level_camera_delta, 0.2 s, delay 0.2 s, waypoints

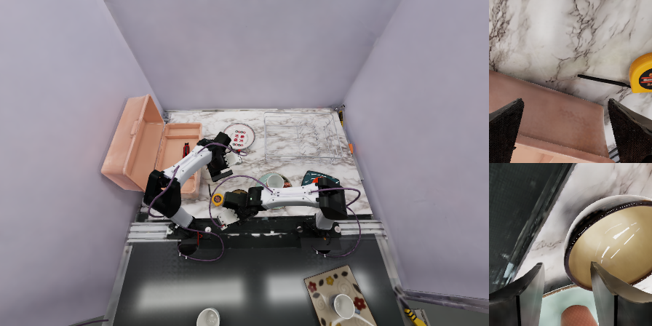R 0 880 246, -26 97 4, -54 -18 82, 43. L -152 849 428, 7 99 14, 36 10 -93, 85. Camera 950, 0 87 49, 100 0 0

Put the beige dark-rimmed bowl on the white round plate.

R497516504500502501501 L501500501499500500501
